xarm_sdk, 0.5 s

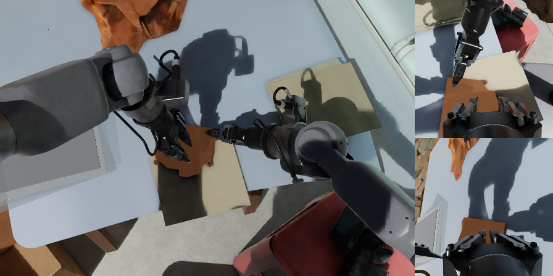R 579 11 28, 28 74 -61, 19 -66 -72, 7. L 508 49 88, -8 -36 -93, -99 -4 10, 36. Camera 137 -20 1106, 37 3 -93, 8 -100 0
right.set_servo_cartesian([579.5, 11.4, 28.3, -129.9, -19.1, -5.2])
right.set_gripper_position(69)
left.set_servo_cartesian([507.9, 49.3, 88.0, 173.6, -21.0, -85.4])
left.set_gripper_position(352)

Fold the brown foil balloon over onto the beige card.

right.set_servo_cartesian([490.1, -45.7, 47.0, -109.5, -10.7, -24.5])
right.set_gripper_position(134)
left.set_servo_cartesian([537.7, 56.0, 72.2, 180.6, -14.6, -117.7])
left.set_gripper_position(527)
